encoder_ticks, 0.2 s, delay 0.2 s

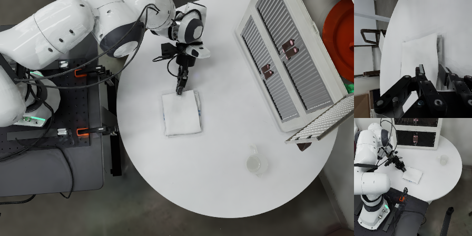R joints 25 79 -4 -79 -38 109 61, 476 27 41, -27 -81 -53, 0 55 -84, 32. Camera 434 -242 1454, 1 12 -99, 99 -10 0
2331,2952,2004,1145,1614,3285,2741,32

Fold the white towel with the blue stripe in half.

2316,2960,2004,1146,1608,3317,2734,0
